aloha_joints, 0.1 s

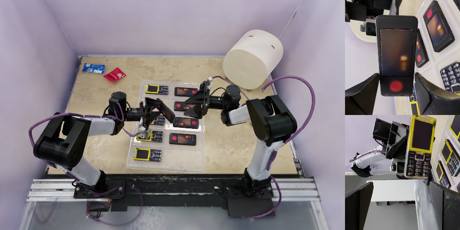R joints 13 112 42 68 -71 89, 311 -56 163, 11 99 -1, -2 -1 -100, 87. L joints -17 94 33 35 63 97, 322 64 127, 13 -97 -21, -32 16 -93, 55. Camera -111 11 859, 48 -1 -88, 0 -100 1
[-0.298, 1.646, 0.580, 0.612, 1.091, 1.688, 0.63, 0.226, 1.954, 0.741, 1.189, -1.233, 1.559, 1.00]

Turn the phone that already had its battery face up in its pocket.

[-0.368, 1.793, 0.554, 1.192, 1.149, 1.594, 0.47, 0.244, 1.944, 0.739, 1.202, -1.187, 1.575, 1.00]
